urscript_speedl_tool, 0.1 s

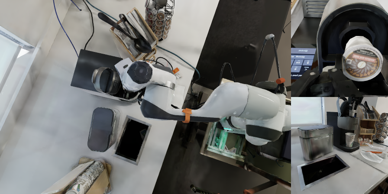R -83 811 140, -21 98 5, -23 0 -97, 49. Camera 1163, 0 99 11, 100 0 0

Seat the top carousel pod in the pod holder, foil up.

speedl(in_tool([0.011, 0.002, 0.077, 0.00, 0.00, 0.00]), a=5)
rq_move(197)
